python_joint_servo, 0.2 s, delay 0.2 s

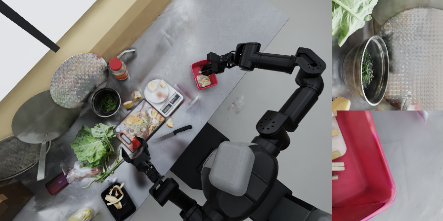R joints -39 -92 59 -109 -66 33 19, 412 -419 45, 40 29 -87, 57 -82 0, 11. L joints 20 7 5 -140 7 40 -7, 483 217 144, 95 -16 -26, -17 -99 0, 92. Camera 341 45 1191, 8 -10 -99, -77 -63 0
right.servo_j([-0.678, -1.602, 1.026, -1.899, -1.160, 0.576, 0.331])
right.gripper.move(0.011)
left.servo_j([0.349, 0.119, 0.081, -2.436, 0.126, 0.701, -0.128])
left.gripper.move(0.092)

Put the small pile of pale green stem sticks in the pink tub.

right.servo_j([-0.754, -1.600, 0.945, -2.033, -1.353, 0.763, 0.145])
right.gripper.move(0.023)
